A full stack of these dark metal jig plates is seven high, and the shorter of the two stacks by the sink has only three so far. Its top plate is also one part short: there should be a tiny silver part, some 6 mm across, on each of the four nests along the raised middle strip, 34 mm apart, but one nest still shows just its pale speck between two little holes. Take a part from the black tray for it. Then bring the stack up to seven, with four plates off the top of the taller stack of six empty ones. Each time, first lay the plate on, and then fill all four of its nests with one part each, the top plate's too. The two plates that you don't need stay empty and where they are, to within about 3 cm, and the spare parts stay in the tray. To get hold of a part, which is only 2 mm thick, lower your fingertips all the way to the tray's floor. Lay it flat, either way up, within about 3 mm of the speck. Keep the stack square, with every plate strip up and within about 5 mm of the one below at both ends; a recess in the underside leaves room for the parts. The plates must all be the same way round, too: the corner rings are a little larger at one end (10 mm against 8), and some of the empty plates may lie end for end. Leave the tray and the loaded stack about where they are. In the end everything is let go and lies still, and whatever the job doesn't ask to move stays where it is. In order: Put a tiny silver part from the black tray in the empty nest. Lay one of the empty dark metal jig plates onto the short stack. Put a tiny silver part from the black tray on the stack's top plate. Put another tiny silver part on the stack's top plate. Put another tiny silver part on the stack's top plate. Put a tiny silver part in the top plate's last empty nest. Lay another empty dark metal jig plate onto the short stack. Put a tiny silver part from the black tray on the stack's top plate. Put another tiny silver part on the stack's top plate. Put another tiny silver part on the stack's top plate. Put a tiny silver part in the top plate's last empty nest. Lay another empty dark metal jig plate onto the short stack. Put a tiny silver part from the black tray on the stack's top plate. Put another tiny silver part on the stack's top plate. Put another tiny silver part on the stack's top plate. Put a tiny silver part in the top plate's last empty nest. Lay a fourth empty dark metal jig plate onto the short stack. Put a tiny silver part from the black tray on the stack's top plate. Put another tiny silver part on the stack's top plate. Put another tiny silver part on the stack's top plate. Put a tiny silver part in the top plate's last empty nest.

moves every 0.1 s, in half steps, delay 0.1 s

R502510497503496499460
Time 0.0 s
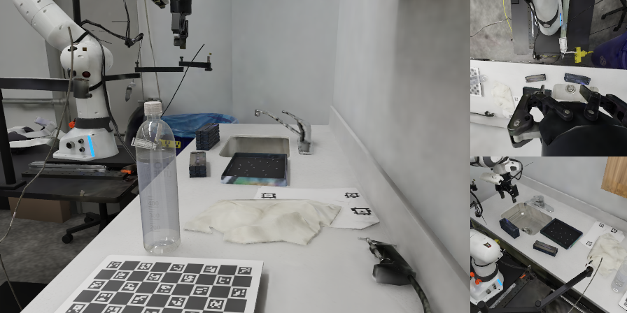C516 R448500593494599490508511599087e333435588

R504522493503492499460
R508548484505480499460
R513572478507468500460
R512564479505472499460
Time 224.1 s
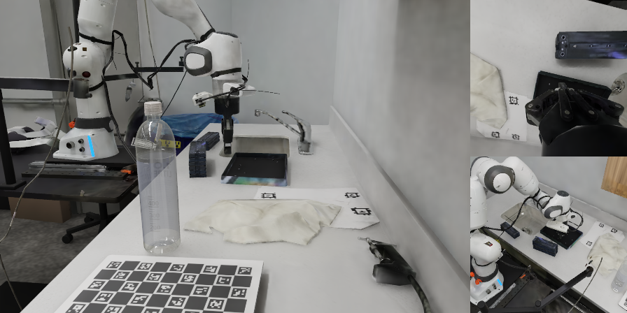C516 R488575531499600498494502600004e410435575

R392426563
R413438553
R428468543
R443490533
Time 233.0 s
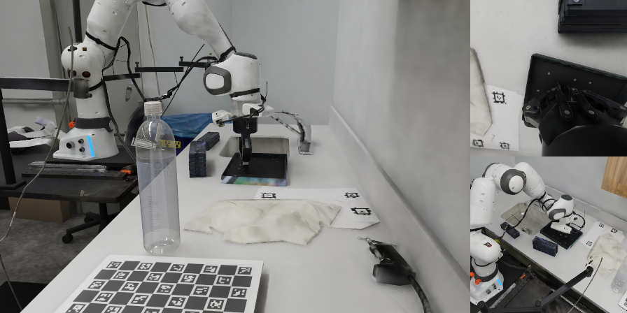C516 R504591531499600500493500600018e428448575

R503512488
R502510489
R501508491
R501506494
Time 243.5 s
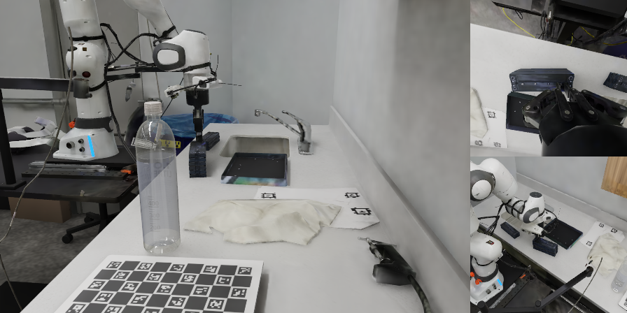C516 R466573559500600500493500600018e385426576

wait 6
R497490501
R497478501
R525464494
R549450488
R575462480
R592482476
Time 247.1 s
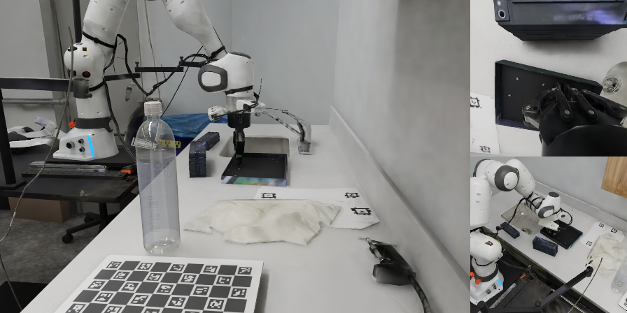C516 R499591551498600500493500600017e423443581

R516508489
R515508490
R515508490
R517508491
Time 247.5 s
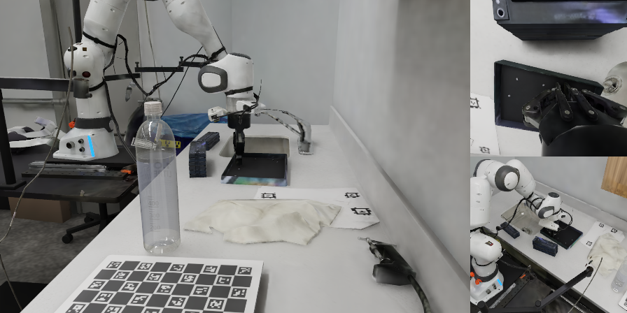C516 R499591551498600500493500600017e424443580

R515506490
R516506489
R516506489
R516506489
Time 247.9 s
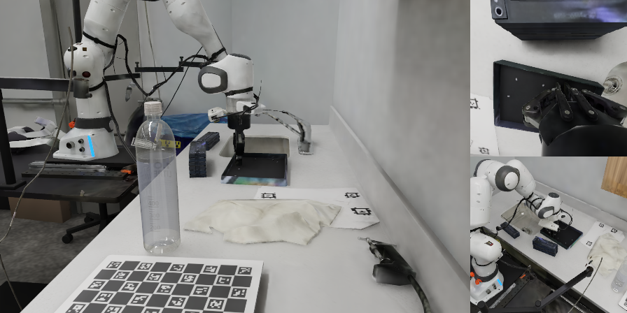C516 R499592551498600500493500600017e424444580

R512506491
R509504493
R504504498
R503504499
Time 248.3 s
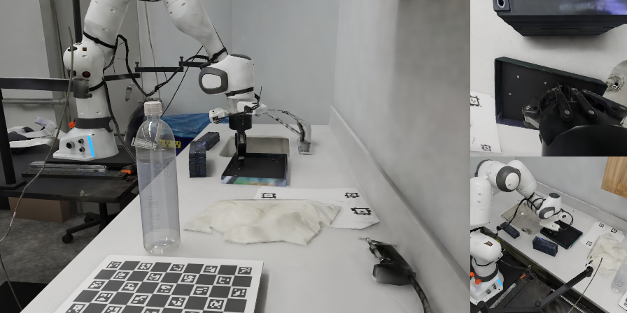C516 R501592550500600500493500600017e425444580

R500504500
R500504500
R499504502
R499504502
R499504502
R499504502
R499504502
R499504502
R499504502
R499504502500500500482
R499504502500500500482
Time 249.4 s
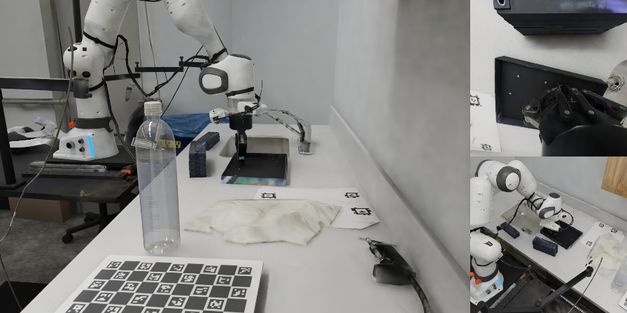C516 R501592550500600500493500600017e425444580

R498504499500500500485
R496504495500500500495
R496504495499500502495
R496504495499500502495
R496504495
R496504495
R496504495
R496504495
R496504495
R496504495
R496504495
R496504495
R496504495
R496504495
R496504495
R496504495
R496504495
R496504495
R496504495
R496504495
R496504495
R496492495
R496480495
R490446494
R483412494
R451382496
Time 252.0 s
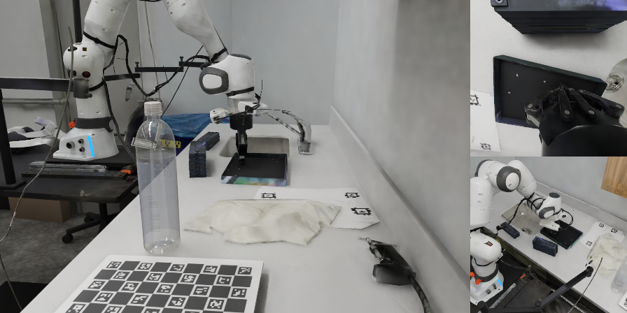C516 R502591550501600500493500600005e424443580

R416358503
R416382512
R397402520
R387422521
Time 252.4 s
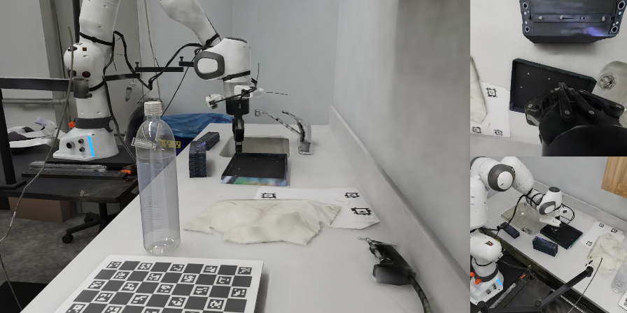C516 R498578548502600499492501600005e414437579

R377432519
R369438520
R368442521
R373446522
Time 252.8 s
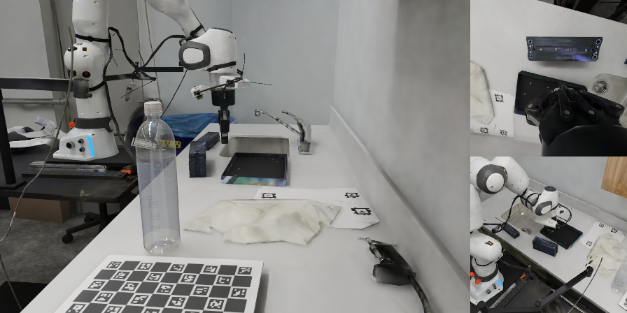C516 R486572548501600499492501600005e401431577

R394454521
R410474518
R424490515
R433504511
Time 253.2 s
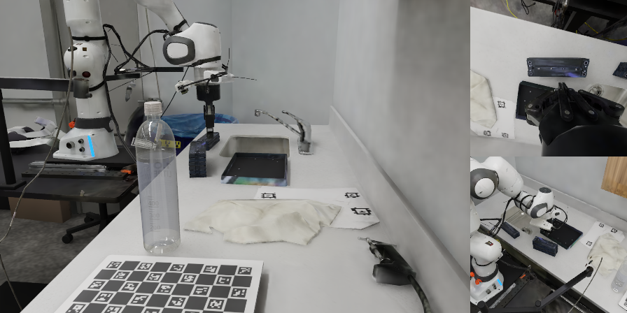C516 R475569550501600500492501600005e390427576

R442508507
R455502506
R466502505
R475500503
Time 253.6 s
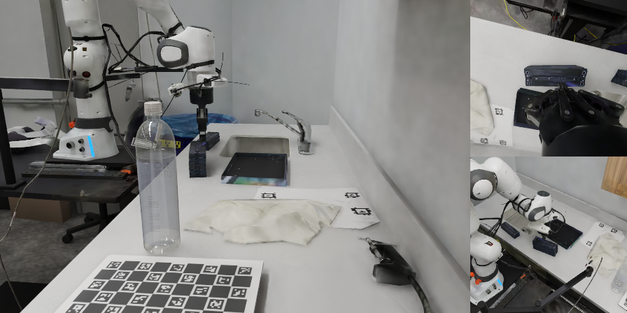C516 R469572550499600500492500600005e388427575

R477502503
R480500502
R480500502
R483498501
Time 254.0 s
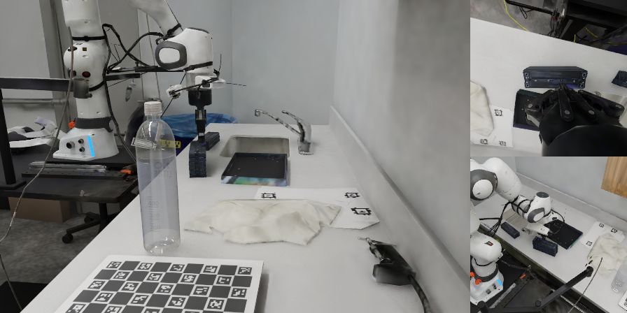C516 R469573551500600500492500600005e388427575

R483498501
R483498501
R483498501
R485496502
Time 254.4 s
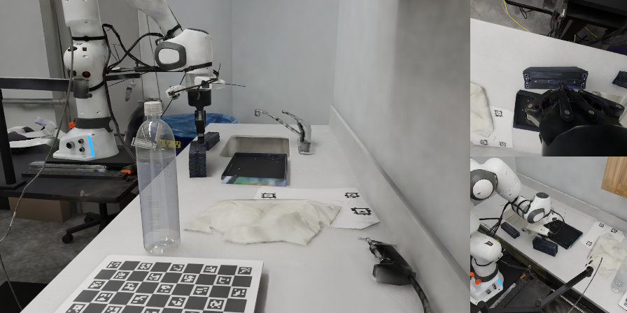C516 R468573550500600500493500600005e388427575

R490494505
R495490509
R499490509
R500492507
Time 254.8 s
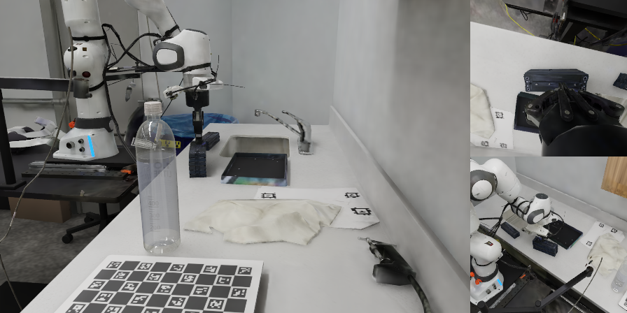C516 R466573550499600500493500600005e387427575

R500498504
hold
R498504499
R499506497
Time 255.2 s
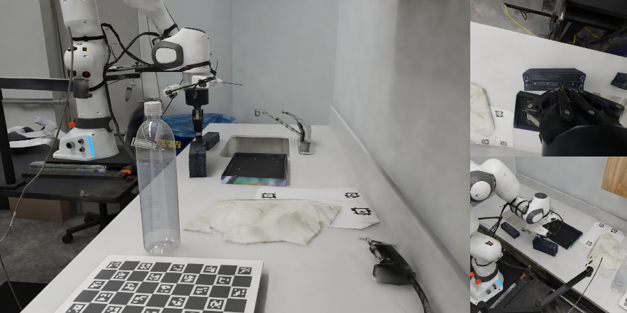C516 R466572551500600500493500600005e385426575

R501506498
R501508498
R501508498
R501508498
R501510498
R501510498
R504510498
R504506498
R505504499
R505502499
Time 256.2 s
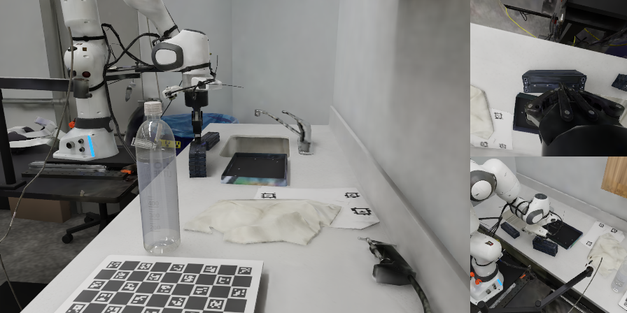C516 R466574551499600500493500600005e386427575

R507500500
R507500500
R505500499
R504500500
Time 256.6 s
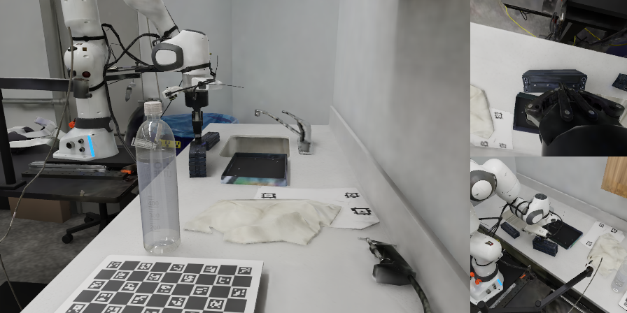C516 R466574551500600499493500600005e387427575

R504500500
hold
hold
hold
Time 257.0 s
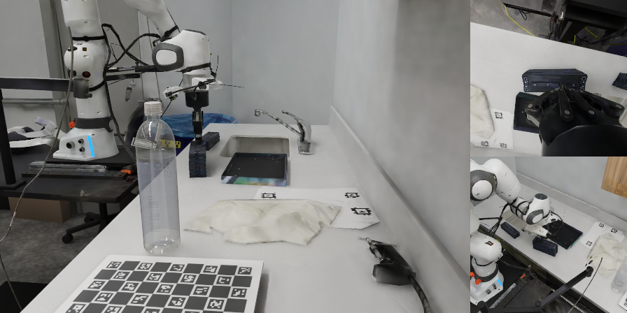C516 R466574551500600500494500600005e387427575

hold
hold
hold
R498498499500500500514
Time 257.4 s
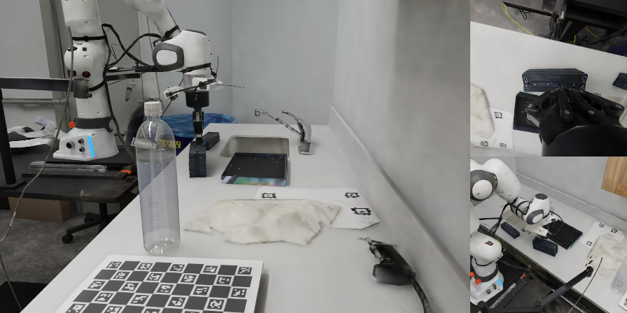C516 R467574551500600500493500600005e387427575

R498498499500500500512
R498498499500500500512
R498498499
R498498499
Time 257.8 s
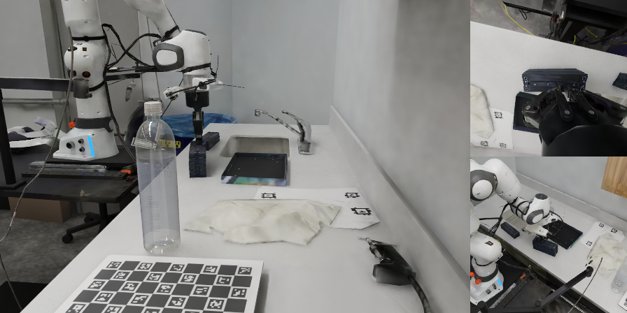C516 R467574551500600500493500600018e387427575

R498498499
R498498499
R498498499
R498498499
R498498499
R498498499
R499486502
R499472502
R499464521500488500540
R496460537500474500540
R494470564499462502540
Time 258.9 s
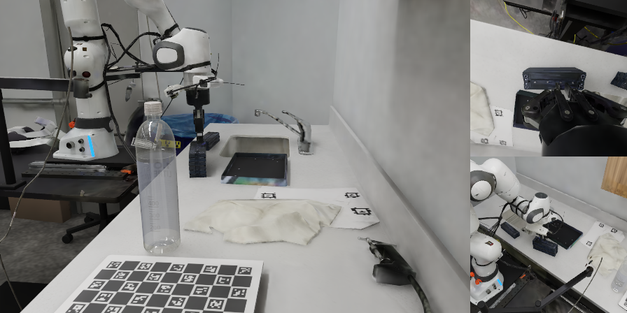C516 R468572552501600500491500600025e385426575

R492482586499456502540
R488492582501462503538
R485502587501462503529
R484508588499460502520
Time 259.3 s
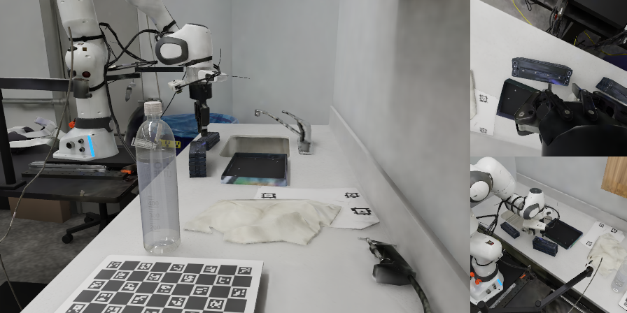C516 R469569562501600500472500596060e382426576

R486510578499466502512
R489512584499462502500
R491514588500458500500
R494512573500466500500
